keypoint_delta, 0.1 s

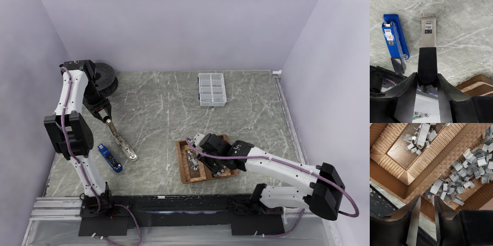R 121 868 322, -32 90 31, 60 -6 80, 19. L -317 798 502, 5 100 -5, 74 0 67, 27. Camera 962, 2 86 52, 100 -2 0

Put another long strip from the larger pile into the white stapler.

R513499502503504487507504495 L499504502486500494503499509
